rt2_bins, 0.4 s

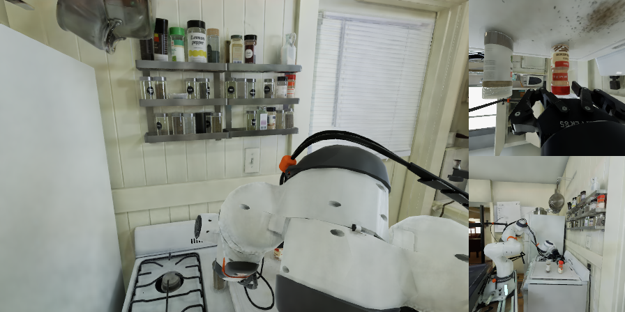R 479 -97 159, -15 -91 -39, 99 -17 0, 65. Camera -3 498 638, 77 -60 -23, -62 -79 0

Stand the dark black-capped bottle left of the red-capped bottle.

0 128 129 129 128 128 128 60
